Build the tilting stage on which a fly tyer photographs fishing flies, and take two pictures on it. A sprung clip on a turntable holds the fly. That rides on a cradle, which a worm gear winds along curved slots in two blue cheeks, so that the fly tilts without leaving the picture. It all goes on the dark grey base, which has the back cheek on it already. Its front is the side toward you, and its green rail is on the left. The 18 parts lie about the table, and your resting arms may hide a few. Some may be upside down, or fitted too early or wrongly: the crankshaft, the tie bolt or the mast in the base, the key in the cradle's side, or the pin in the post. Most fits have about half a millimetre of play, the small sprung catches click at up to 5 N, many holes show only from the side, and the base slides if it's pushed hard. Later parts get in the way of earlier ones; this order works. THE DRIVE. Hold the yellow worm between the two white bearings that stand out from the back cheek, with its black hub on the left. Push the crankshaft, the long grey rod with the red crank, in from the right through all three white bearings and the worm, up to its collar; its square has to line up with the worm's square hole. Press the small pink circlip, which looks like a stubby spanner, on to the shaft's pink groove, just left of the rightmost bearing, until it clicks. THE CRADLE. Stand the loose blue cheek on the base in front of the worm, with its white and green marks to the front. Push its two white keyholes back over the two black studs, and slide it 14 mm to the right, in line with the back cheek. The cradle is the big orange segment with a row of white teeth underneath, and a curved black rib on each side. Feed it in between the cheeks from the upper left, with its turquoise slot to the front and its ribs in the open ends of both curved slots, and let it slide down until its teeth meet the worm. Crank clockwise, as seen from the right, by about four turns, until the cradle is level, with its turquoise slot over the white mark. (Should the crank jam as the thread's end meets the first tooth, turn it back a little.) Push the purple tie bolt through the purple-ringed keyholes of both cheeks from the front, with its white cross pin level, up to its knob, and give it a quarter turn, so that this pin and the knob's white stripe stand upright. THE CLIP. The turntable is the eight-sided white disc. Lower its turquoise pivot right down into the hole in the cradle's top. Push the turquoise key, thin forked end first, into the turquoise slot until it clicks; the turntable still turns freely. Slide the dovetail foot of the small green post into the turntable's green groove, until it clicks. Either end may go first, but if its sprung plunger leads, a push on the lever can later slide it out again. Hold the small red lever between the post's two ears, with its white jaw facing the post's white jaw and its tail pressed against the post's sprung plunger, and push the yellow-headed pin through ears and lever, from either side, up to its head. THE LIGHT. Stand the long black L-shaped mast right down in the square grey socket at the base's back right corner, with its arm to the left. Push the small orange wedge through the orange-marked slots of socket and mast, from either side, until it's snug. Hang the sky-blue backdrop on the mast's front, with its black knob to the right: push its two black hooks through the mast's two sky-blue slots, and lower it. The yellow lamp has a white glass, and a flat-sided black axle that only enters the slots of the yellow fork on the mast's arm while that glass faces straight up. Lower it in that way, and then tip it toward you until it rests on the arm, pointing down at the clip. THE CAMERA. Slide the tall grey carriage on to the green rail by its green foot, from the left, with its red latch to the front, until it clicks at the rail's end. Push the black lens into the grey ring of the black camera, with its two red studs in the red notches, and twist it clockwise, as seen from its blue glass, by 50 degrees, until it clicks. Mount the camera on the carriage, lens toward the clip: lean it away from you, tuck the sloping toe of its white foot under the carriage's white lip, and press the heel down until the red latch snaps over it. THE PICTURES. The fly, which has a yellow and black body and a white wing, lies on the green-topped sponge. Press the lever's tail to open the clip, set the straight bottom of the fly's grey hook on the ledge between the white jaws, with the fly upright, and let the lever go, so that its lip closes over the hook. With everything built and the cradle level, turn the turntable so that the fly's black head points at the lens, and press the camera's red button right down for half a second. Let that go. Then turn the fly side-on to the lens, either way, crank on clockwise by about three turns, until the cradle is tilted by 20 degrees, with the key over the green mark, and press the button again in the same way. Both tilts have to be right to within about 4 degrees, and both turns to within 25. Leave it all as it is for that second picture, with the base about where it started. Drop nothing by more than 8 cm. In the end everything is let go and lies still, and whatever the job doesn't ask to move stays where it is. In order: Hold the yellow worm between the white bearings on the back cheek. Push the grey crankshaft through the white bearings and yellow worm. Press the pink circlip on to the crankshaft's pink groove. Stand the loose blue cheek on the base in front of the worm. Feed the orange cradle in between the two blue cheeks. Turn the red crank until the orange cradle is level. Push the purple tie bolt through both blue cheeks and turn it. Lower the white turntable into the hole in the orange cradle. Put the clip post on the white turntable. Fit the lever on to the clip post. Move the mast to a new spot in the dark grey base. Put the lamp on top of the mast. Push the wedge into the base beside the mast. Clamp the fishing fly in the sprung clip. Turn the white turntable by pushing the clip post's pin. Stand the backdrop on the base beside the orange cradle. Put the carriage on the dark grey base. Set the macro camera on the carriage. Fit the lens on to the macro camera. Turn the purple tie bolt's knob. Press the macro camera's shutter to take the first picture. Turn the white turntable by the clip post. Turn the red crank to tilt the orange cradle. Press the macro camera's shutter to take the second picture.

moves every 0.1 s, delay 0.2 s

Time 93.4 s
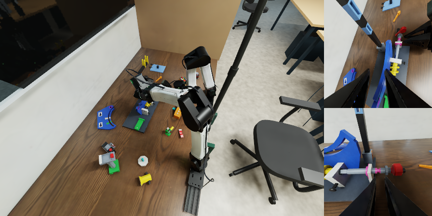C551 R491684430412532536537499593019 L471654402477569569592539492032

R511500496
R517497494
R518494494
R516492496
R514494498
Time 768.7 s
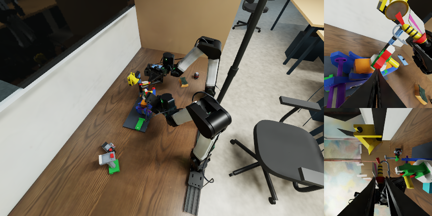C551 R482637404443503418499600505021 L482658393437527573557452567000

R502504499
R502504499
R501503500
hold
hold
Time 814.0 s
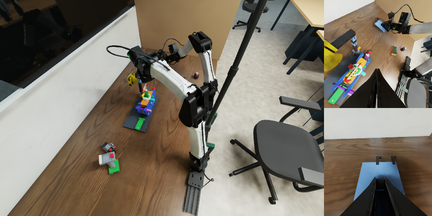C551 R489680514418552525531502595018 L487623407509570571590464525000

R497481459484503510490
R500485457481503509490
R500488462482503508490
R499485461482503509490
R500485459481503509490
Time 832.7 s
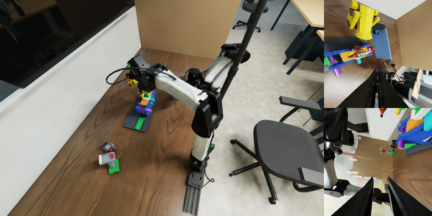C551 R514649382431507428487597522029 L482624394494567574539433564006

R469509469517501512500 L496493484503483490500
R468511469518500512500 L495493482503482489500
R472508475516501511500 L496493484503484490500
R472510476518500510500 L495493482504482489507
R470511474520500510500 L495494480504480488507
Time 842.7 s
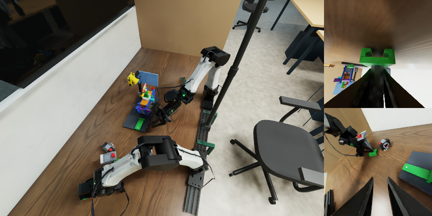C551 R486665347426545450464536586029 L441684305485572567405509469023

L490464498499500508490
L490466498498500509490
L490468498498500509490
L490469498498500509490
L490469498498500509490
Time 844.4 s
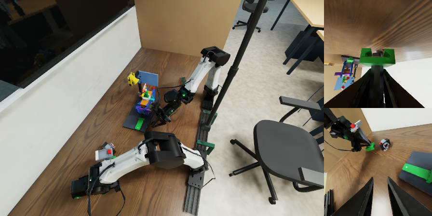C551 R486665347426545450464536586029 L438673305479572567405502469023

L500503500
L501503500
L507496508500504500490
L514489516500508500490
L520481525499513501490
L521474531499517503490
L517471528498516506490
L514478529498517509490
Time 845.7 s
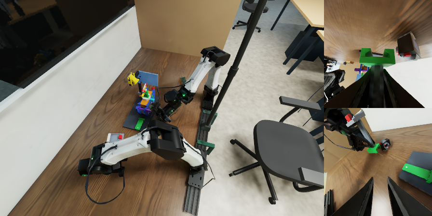C551 R486665347426545450464536586029 L450668322502571570400505499023

L519526532499514502490
L519529531499513500490
L519531529499512499490
L514525520499508499490
L515524519499506497490
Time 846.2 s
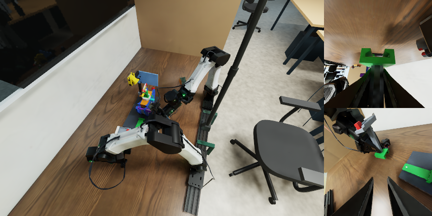C551 R486665347426545450464536586029 L455675335511572569401499516023

L515521519499505497490
L515520520499505496490
L515517517499504495490
L512515513499502495490
L511515511499500495490
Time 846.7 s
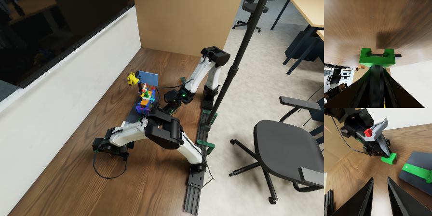C551 R486665347426545450464536586029 L458678343515572568403498524023

L510514511499500495490
L511513510499500495490
L510511509499500496490
L510510508499499496490
L510509509499499496490
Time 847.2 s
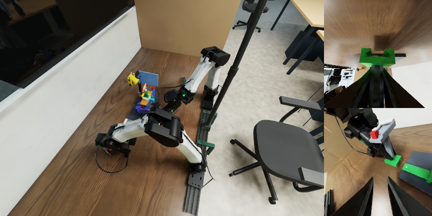C551 R486665347426545450464536586029 L459680347517572568403498526023

L509507507499499496490
L507505504499500497490
L506505502
L505505501
L505505501
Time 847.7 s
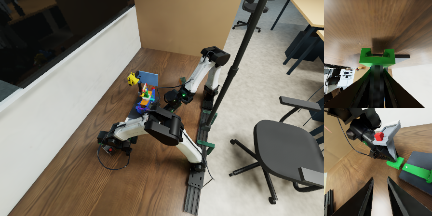C551 R486665347426545450464536586029 L460681349518572567403500525023

L505505501
L505505501
L504504500
L502502500
hold
hold
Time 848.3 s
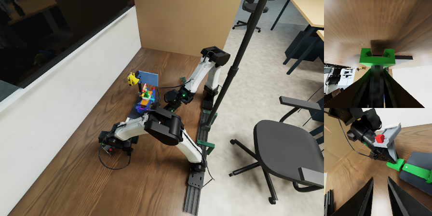C551 R486665347426545450464536586029 L462682350519572567403502525023

hold
hold
L500501500
L500500501
hold
hold
L499500501
hold
hold
L499500501
hold
L500500501
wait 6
L500500501
L499500501
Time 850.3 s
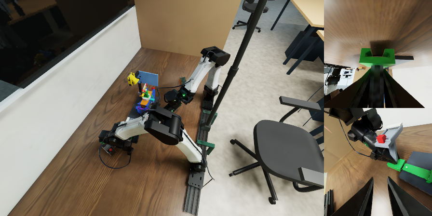C551 R486665347426545450464536586029 L462682351519572567403502525022

hold
hold
L499499500
hold
L499499501
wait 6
L498499501
hold
hold
hold
hold
hold
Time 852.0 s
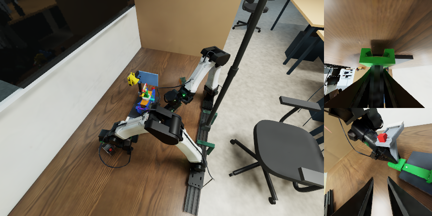C551 R486665347426545450464536586029 L461682351519572567403502525022

L501501501
hold
L501501501
L501501501500501500490
L501501502
L501501502
L501501503
L501501503
L501501503
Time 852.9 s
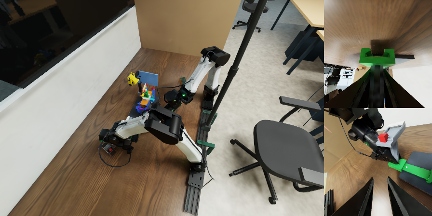C551 R486665347426545450464536586029 L462682352519572567403502526022

L502501504
L502501504
L502500504
L502500504
L502500503
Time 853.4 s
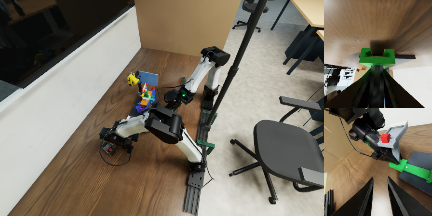C551 R486665347426545450464536586029 L462682353519573566404502526022

L502500503
L502500503
L502500503
L502500503
L502500503
L502500502
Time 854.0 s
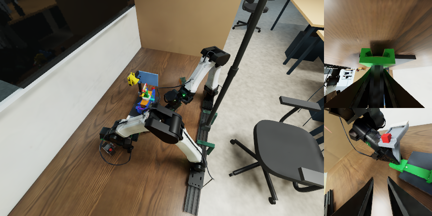C551 R486665347426545450464536586029 L462682353519573566403502526022

hold
hold
L502500501500501500507
L502500502
L502500503
L502500504
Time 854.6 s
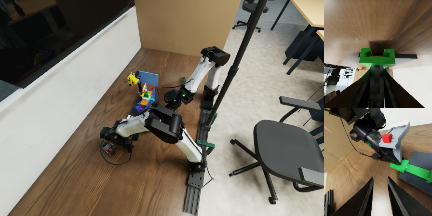C551 R486665347426545450464536586029 L462682354519572567404502526022

L503500505
L503500506
L503500507
L503500505
L502500503
L502500502
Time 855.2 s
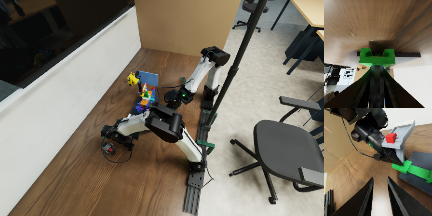C551 R486665347426545450464536586029 L463682356520571567404501527023

L503500504
L503500505
L504500507
L504500507
L503500506
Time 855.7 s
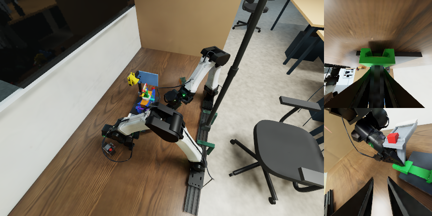C551 R486665347426545450464536586029 L463682357520571567404501527023

L502500502
hold
L500500496
L500500496
L501500496
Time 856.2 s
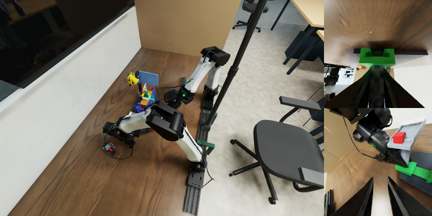C551 R486665347426545450464536586029 L464682360520571568404501527023

L500500497
L500500497
L500500497
L500500497
L499500497
L499500497
L499500497
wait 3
L501500503
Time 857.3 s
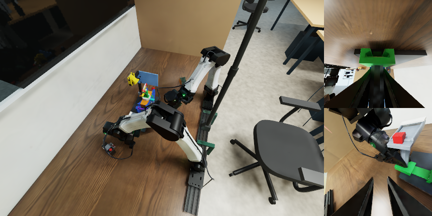C551 R486665347426545450464536586029 L464682359520572567404501527023

L502500507
L503500509
L504500512
L505500514
L506500517
L507500520503501498500
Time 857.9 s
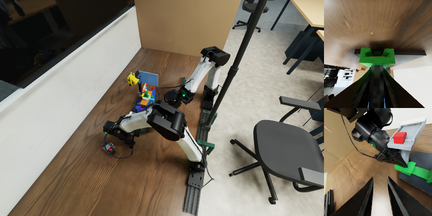C551 R486665347426545450464536586029 L464682359518574565404501526023

L508500523504501498500
L509500526504501497500
L510500528505502497500
L510500527505502497500
L510500525506503497500
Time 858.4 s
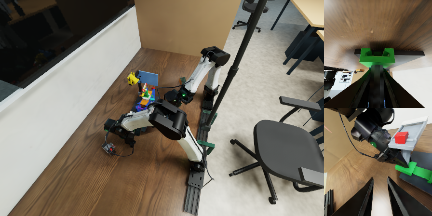C551 R486665347426545450464536586029 L464682361516576563403501524023

L510500524506503497500
L510500524506504497500
L511500525507504497500
L511500525507504497500
L511500526507504497500
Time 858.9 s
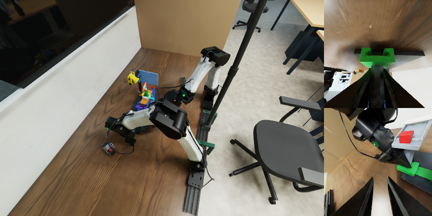C551 R486665347426545450464536586029 L464683362516576563403501523023

L512500526507504496500
L512500526507504496500
L511500525507504497500
L511500524507504496500
L511500523507504496500
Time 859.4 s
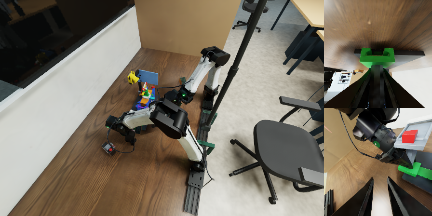C551 R486665347426545450464536586029 L464683363515577562403500523023

L511500523507504497500
L511500523507504496500
L511500522507504496500
L511500522507504496500
L511500522507504496500
L511500522507504497500
L511500522507504496500
L511500522507504496500
L511500522507504496500
L511500522507504496500
L500500500500500500500
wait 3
L500500502500500500514
L500500502500500500514
L501500502501500500508
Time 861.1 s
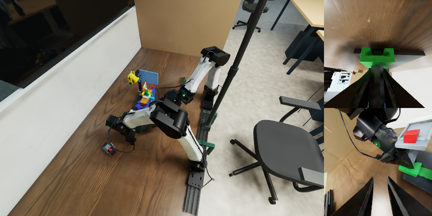C551 R486665347426545450464536586029 L464683363515577562403500523027

L501499502
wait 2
L499496497
L498492493
L497484486
L494476482
L488473479501500503500
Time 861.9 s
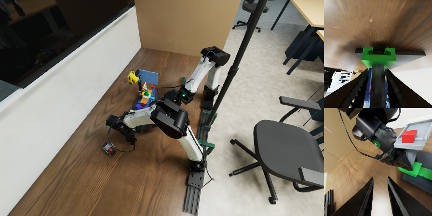C551 R486665347426545450464536586029 L466682362517577561403503523035

L488473478500500504500
L487487480496502505488
L486500480490504506488
L485510479486505507484
L485516478484505506489
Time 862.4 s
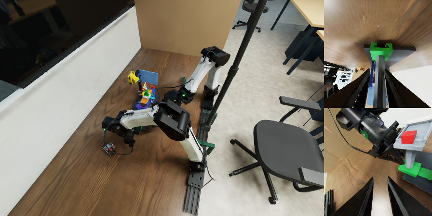C551 R486665347426545450464536586029 L464675356517579559403503524025

L487520480486504504490
L489522483488503502494
L493525488492502500494
L494525491494502499500
L496524494496501498500
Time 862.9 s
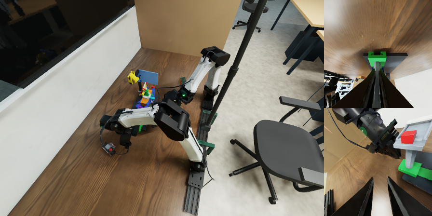C551 R486665347426545450464536586029 L461677351513587547404499528005

L497523495497501498500
L499523496497501498496
L501525496497501497500
L502524495497501496500
L503523496497500495500
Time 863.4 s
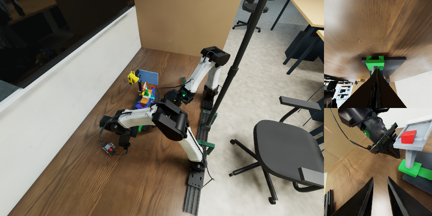C551 R486665347426545450464536586029 L460679351511588546404497528000

L503522499497500496500
L503521498497500496500
L504520498497500496500
L503519497497500495500
L503518496497500495500
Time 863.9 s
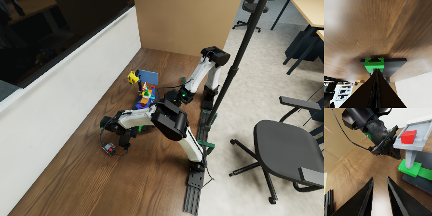C551 R486665347426545450464536586029 L460681352511588546404497529000

L503518496497500496500
L503517497497500496500
L502514497498500496500
L501509498
L500503499
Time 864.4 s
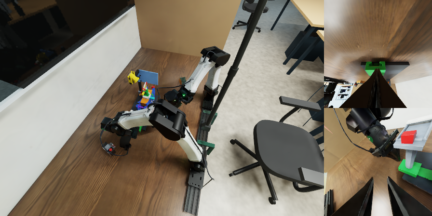C551 R486665347426545450464536586029 L460684351514589544404501528000

hold
L498498499
L498498500
L498498500
L498499500
L498499500
L499499500
L499498501
L499499501
L498498501
L499499501
L500499502
L502500503
L503500503
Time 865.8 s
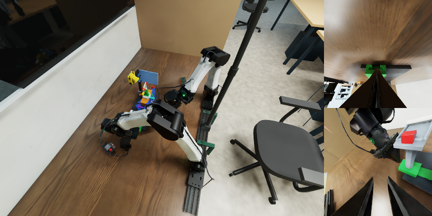C551 R486665347426545450464536586029 L460685351515589544404502528000

L504500505
L504500506
L505500507
L504500507
L504500508
L505500509
L505500509
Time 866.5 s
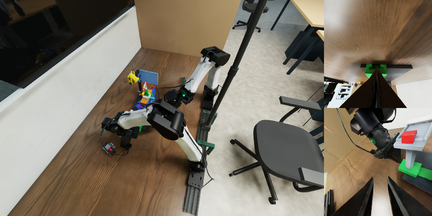C551 R486665347426545450464536586029 L461685352515589544404502529000

L505499509
L505499507
L504500505
L504500504
L504500504
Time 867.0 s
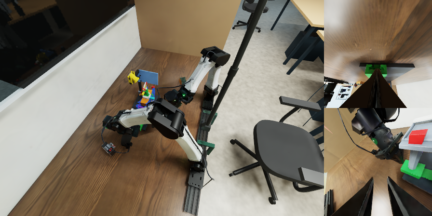C551 R486665347426545450464536586029 L461685354515589544404502529000

L504499503
L504499503
L504500503
L504500502
L503499501
L502498500
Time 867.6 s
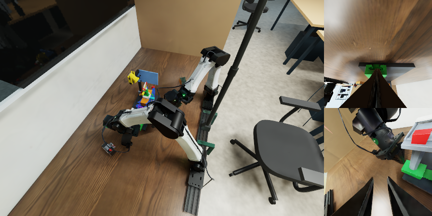C551 R486665347426545450464536586029 L462686355515589544404502529000

L500497500
L500497500
L499496500
L499497500
L499497500
L499497500
L499497500
L500497500
hold
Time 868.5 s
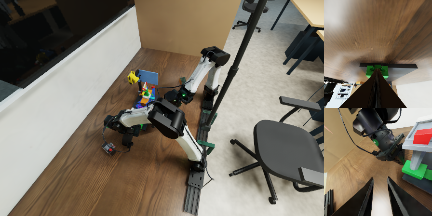C551 R486665347426545450464536586029 L462686355515589544404503528000

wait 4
L501501502
L501501504
L502501506
L502500508
L503500509
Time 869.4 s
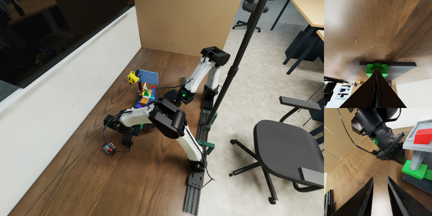C551 R486665347426545450464536586029 L462685355515589544404502528000

L502500510
L501500510
L502500510
L501500509
L501500508
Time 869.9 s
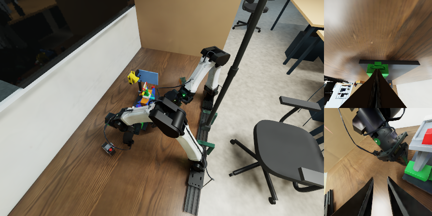C551 R486665347426545450464536586029 L463685358515588544404503528000

L500500507
L500500508
L500500508
L501500508
L500500507
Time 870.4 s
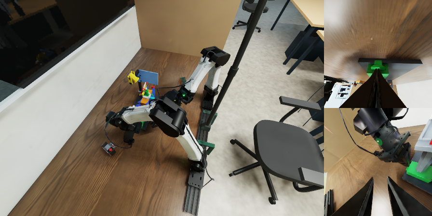C551 R486665347426545450464536586029 L464685360516588544404503528000

L500500505
L499500504
L499500503
L498500503
L498500502
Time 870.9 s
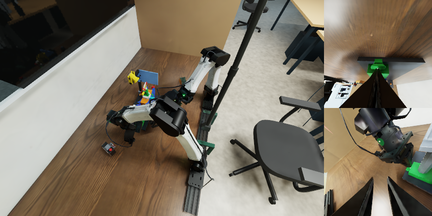C551 R486665347426545450464536586029 L464685361516588544404503528000

L499500502
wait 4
R506502511502504498500 L497498497
R511503523504507496500 L496496492
R518503535505511494500 L495490489
R519496540504513494500 L493485488
